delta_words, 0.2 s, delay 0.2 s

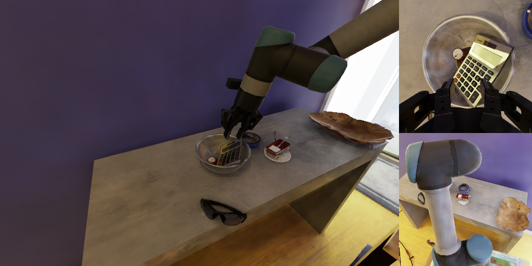R 108 301 466, -24 97 8, 94 21 26, 38. Camera 452, -1 54 84, 100 2 0

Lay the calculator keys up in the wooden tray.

R right 27 up 3 near 15 tipnear 11 cw 29 tipright 2 open 1
